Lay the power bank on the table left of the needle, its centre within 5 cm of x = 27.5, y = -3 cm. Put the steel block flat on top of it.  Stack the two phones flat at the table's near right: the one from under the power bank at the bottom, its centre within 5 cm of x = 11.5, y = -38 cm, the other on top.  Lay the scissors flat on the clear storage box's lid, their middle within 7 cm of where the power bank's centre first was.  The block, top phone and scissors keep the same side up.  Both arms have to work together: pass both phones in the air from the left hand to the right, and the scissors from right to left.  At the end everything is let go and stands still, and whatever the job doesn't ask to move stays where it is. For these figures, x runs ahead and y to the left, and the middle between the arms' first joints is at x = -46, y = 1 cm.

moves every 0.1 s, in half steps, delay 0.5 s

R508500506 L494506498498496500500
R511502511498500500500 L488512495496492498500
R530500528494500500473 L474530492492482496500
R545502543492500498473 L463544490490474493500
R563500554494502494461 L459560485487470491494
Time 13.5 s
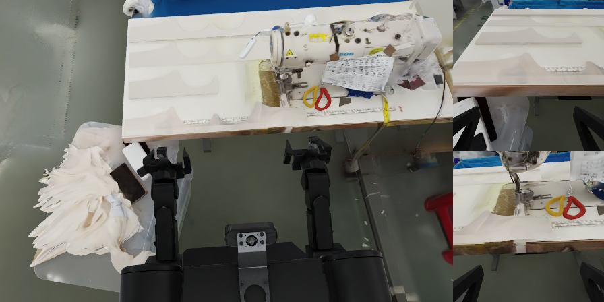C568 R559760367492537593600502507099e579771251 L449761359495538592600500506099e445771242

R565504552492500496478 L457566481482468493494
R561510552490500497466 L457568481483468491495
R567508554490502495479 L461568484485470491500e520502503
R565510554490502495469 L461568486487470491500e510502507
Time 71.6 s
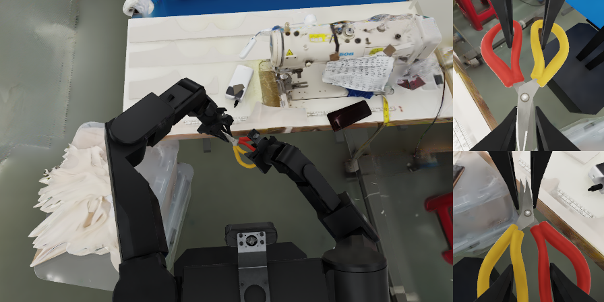C568 R515757356442569543559499580037e599756291 L499759366558572461445500417018e440680336

R524482494506500498517e544472509 L462508498
R534500494505500490526 L453512487500486500490
R529502488500500492518 L441516480500472502490
R523502483500498496526 L443516474498462498490
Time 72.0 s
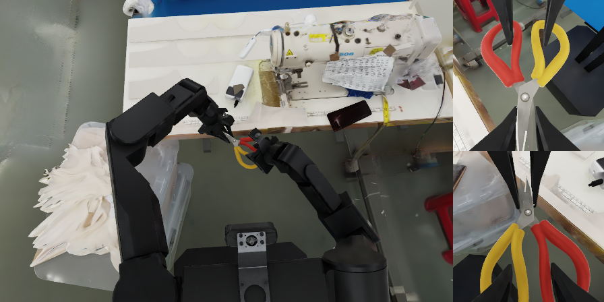C568 R516755354442571541560502580041e600755291 L500758365559571460445499417018e440680336

R527504486500500494518e540476495 L456512473500462498490
R529508488498500494518e542474497 L464510468500464498490
R523508487500498492510 L466508464498464498490
R516502495502500496505 L460514459498464500490
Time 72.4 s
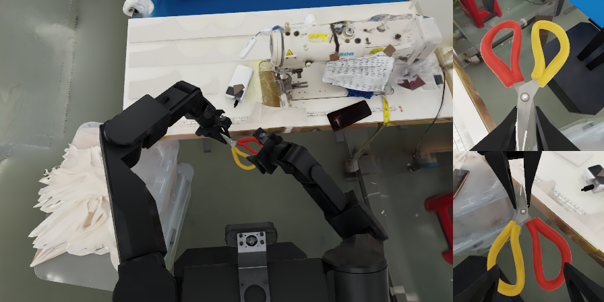C568 R518751353442569543560501580070e604752292 L496760365560572465450500414018e435681334

R512502495 L460516459498464500490
R514504499e524480505 L461518453496464500490
R514504499e526478508 L463516454496464498490
R516506495500498492500 L465514454496466498490
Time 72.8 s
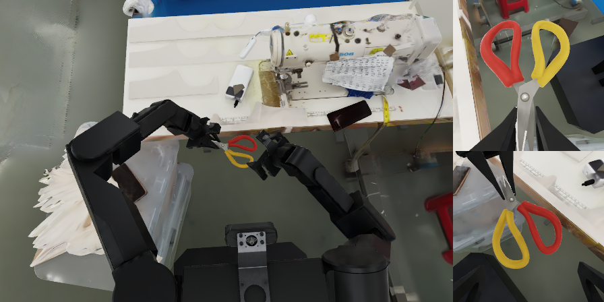C568 R521751351442570542560502580097e608750291 L490763362568571485477501403018e416685326

R512496501 L465514456496464500490
R508496500 L468512460498464500490
R506500500 L469510456498464498490
R504500500 L471508458498464496490e456526439
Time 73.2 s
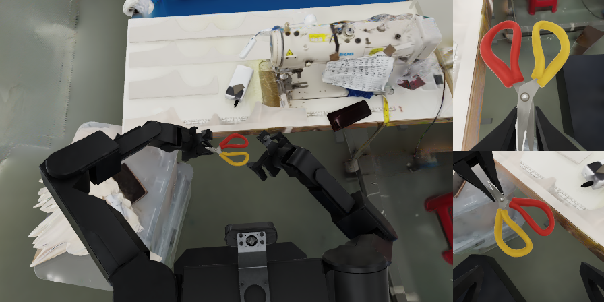C568 R521751351442569542560502580099e609749291 L484766358570571506506502400018e403687317

Re513484511 L470506460498464496490e460528439
Re513484511 L470504466498462496490
L470504468498462498490
L472504470500462498490
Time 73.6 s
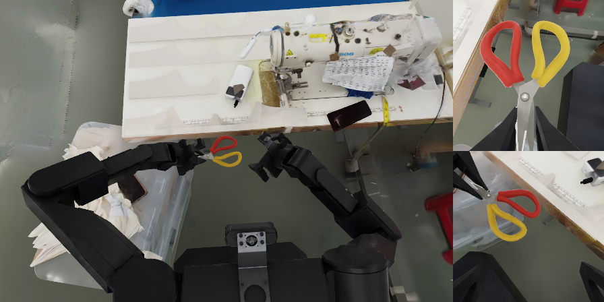C568 R522751351443570543560500580099e611748292 L477770353565572525533502406017e393691307

L472508470500464498490
L472510472498464498490
L469510480500462498490
L469510486502462498490
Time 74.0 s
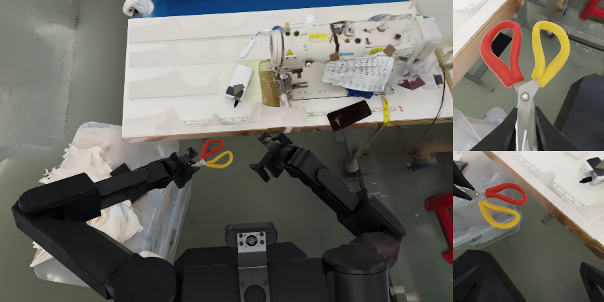C568 R523751351444571542560499580099e613746293 L471773348556571542558501419017e387696298

Re508490506 L469514486500462498490e496540472
Re507488508 L471516490500462498490e502544474
R504500502 L472518494500462496490
R506498504 L480518499500464496490
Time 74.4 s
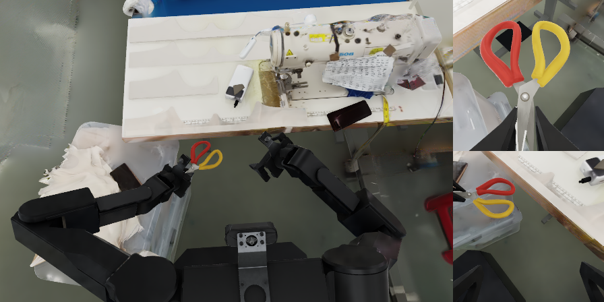C568 R523751351444571543560499580099e613745293 L465777344542571556579501438017e385702293

L486516503502464496490
L484518503502464496490
L480520503502464496490
L474522506502462498490
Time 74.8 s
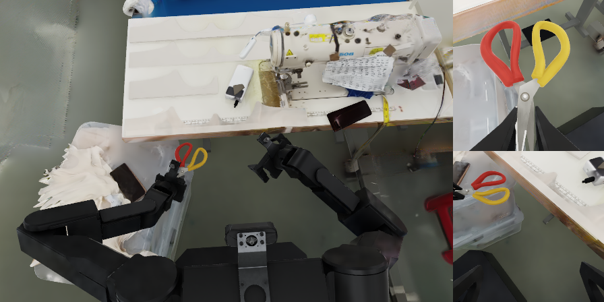C568 R522752350443571542559500580099e614745294 L456782342523572566593502465017e385710288

L467526508502460500490
L465526516502462500490
L463526518500464500490
L458522527502470502490
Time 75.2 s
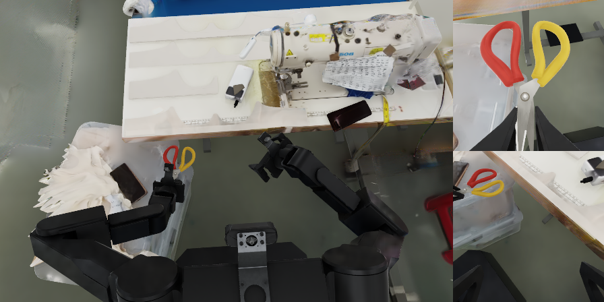C568 R522751351443571542560500580099e614744294 L451786341506571570600501491017e388719286

L458520533502474502490e515530483
Re506490506 L453520539502480502490e511520489
Re506490506 L453520543502482502490
L449518549500486502490
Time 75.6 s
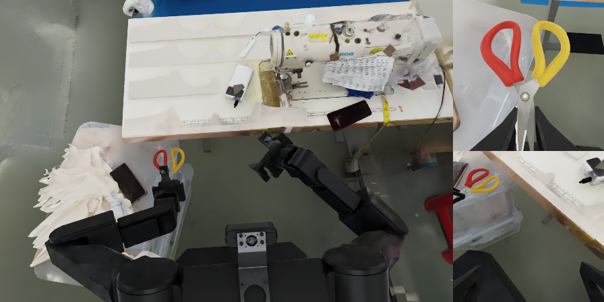C568 R522751351443571542560500580099e614744294 L446791341488571569599500517017e392729283

L451514553500488502490
L448510557502488504490
L452504561504488504490
L465502542502492502490
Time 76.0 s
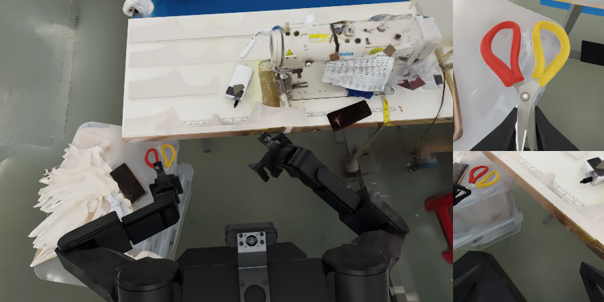C568 R522751351443571542560500580099e615743294 L440795347479571567595500531017e395734281

L472504532502494502490
L472506530502494502490
L474504526502494502490
L481502523
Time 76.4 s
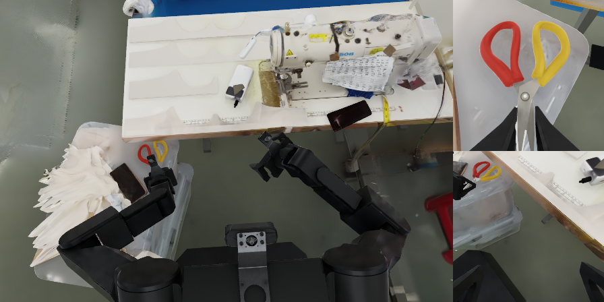C568 R523751351444571542560500580099e615743295 L433799354475572565593500536017e396734282

L487506517
L489508515
L489506513
L489504509
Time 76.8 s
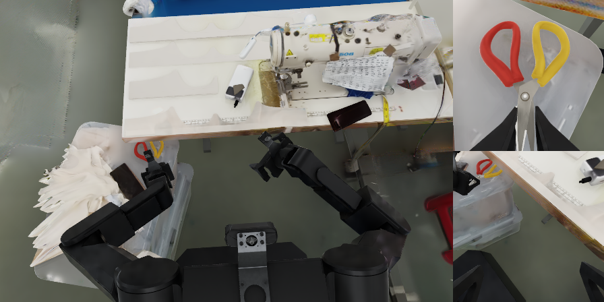C568 R523751351444571543560500580099e615743295 L429801359473571564592501538017e397734284

L488502507
L488500507500496500525
L488500505500496500525
L488500505500498502523
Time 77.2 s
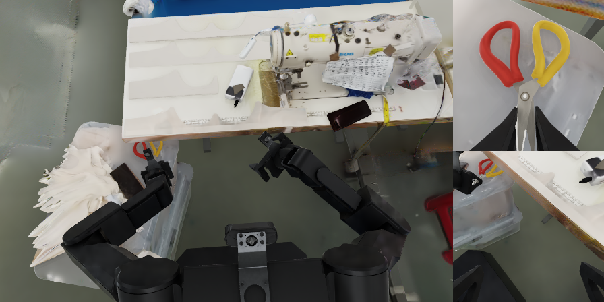C568 R522751351444571542560500580099e615743295 L429803361472571565592501539017e397734285

L490500505500498502505
L490500503
L494500504
L496500502
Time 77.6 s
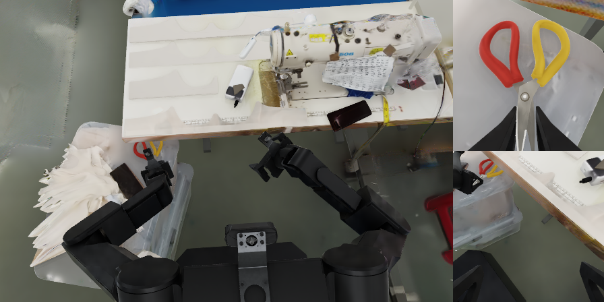C568 R522751351444571542560500580099e615743295 L429803361473571565592500539028e398735285

hold
hold
L500496498
L502490494
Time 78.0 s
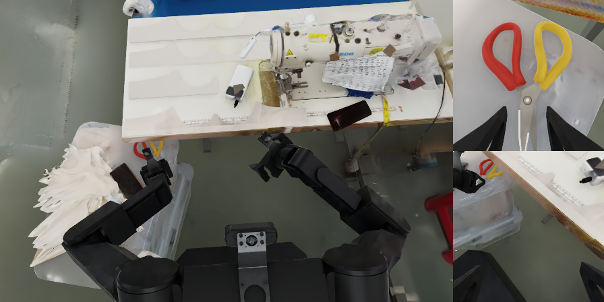C568 R522751351444571542560500580099e615743295 L428803362472571565592500539041e398734285

L504486492
L509482491
L513476491
L512482495
L506486496
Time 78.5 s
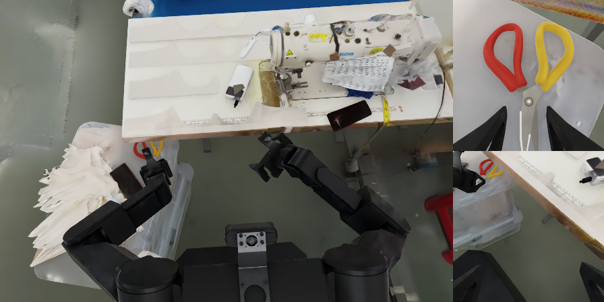C568 R522751351444571542560500580099e615743295 L427803362471571564592501540042e398734285

L500488496
L500488498
L500488498
L500490498
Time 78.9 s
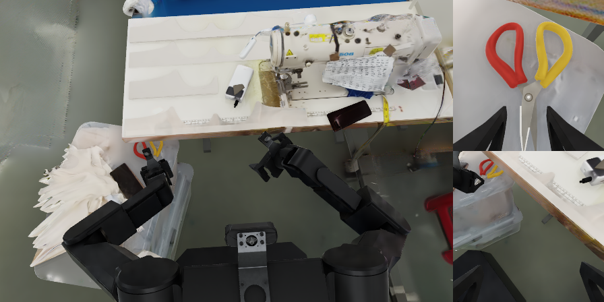C568 R522751351444571542560500580099e615743295 L428802360471571564591501541042e398734285

L498492498
L498496498
hold
hold
hold
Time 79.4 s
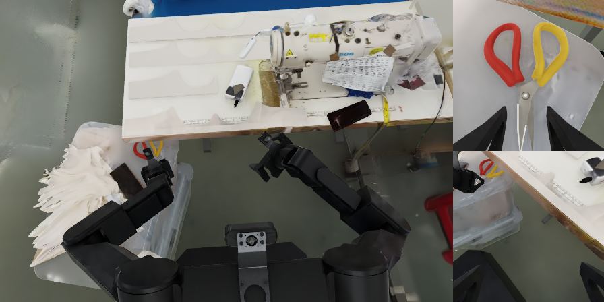C568 R522751351444571542560500580099e615743295 L429801360471571564592500540042e397734285

hold
L497480486500494500500
L494460472500488500500
L488456467502476496488
